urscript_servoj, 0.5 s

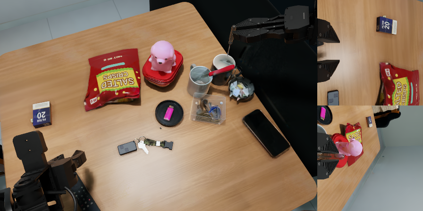R joints -29 -69 22 -89 -53 18 56, 566 -300 245, 46 79 -42, 87 -50 1, 12. L joints -8 85 -20 -143 124 26 65, 380 250 122, 50 0 -87, 0 -100 0, 35. Camera 163 61 777, 41 -12 -90, -29 -96 0
servoj([-0.5030, -1.2065, 0.3816, -1.5561, -0.9246, 0.3148, 0.9829]) # right
rq_move(226) # right
servoj([-0.1425, 1.4770, -0.3525, -2.4901, 2.1672, 0.4537, 1.1388]) # left
rq_move(173) # left

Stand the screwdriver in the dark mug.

servoj([-0.4266, -1.0797, 0.3818, -1.4512, -0.7993, 0.2094, 0.9986]) # right
rq_move(255) # right
rq_move(170) # left
